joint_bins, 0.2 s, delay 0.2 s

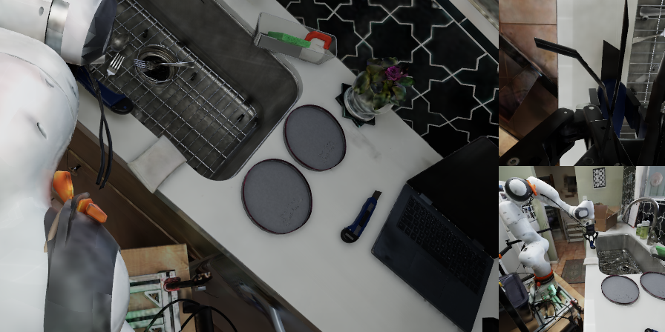R joints -45 -16 40 -138 13 127 119, 28 464 63, 0 2 -100, 68 73 1, 29. Camera 1 0 856, 40 29 -87, 92 -12 38

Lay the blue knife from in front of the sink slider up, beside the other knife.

132 114 111 116 134 123 98 0
